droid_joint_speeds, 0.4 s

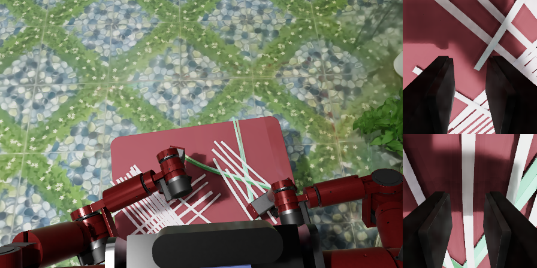R joints 143 -76 -9 106 50 -84 68, 235 -202 33, 1 0 -100, -49 87 -1, 23. L joints -107 -110 159 -81 -9 106 32, 319 94 81, 0 0 -100, -97 25 0, 22. Camera 13 19 1246, 38 -2 -93, -6 -100 -1

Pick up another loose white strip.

[-0.02, 0.00, -0.03, -0.05, -0.03, 0.05, -0.01, 0.80, 0.00, 0.00, 0.00, 0.00, 0.00, 0.00, 0.00, 0.72]
